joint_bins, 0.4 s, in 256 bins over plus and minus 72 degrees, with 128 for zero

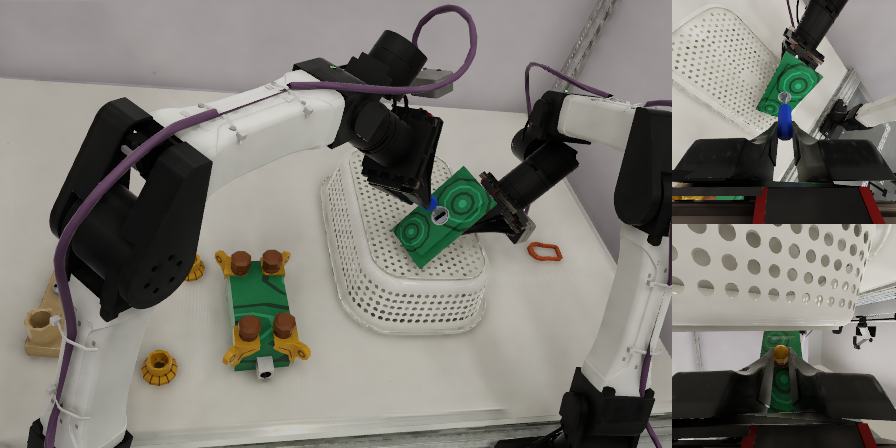R joints -5 118 90 -84 -42 58, 314 -195 127, -23 69 -69, -95 -32 0, 22. L joints -48 107 98 -33 18 -17, 290 -107 212, 25 -74 -62, -69 -59 42, 21. Camera -249 190 731, 66 -24 -71, -15 -97 19

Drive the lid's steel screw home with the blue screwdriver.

128 128 128 128 128 128 0 128 128 128 128 128 128 0
